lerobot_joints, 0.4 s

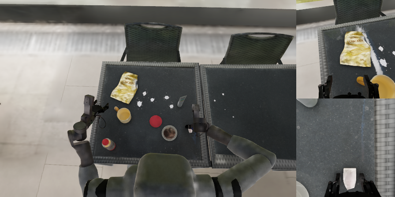R joints 41 60 -77 -107 121 27 -61, 344 -253 11, 18 -2 -98, -11 -99 0, 43. L joints 8 20 -21 -118 2 54 -43, 468 332 202, 79 -24 -56, -29 -96 0, 70. Camera 64 31 1231, 39 1 -92, -2 -100 -2
{"right_j1.pos": 41.4, "right_j2.pos": 59.5, "right_j3.pos": -76.9, "right_j4.pos": -106.7, "right_j5.pos": 121.4, "right_j6.pos": 27.4, "right_j7.pos": -61.4, "right_grip.pos": 62, "left_j1.pos": 7.9, "left_j2.pos": 19.9, "left_j3.pos": -20.5, "left_j4.pos": -118.3, "left_j5.pos": 2.4, "left_j6.pos": 54.1, "left_j7.pos": -43.0, "left_grip.pos": 100}

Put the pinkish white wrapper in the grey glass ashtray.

{"right_j1.pos": 41.3, "right_j2.pos": 59.3, "right_j3.pos": -76.9, "right_j4.pos": -106.4, "right_j5.pos": 121.2, "right_j6.pos": 27.4, "right_j7.pos": -61.2, "right_grip.pos": 56, "left_j1.pos": 7.9, "left_j2.pos": 19.9, "left_j3.pos": -20.5, "left_j4.pos": -118.3, "left_j5.pos": 2.4, "left_j6.pos": 54.1, "left_j7.pos": -43.0, "left_grip.pos": 100}
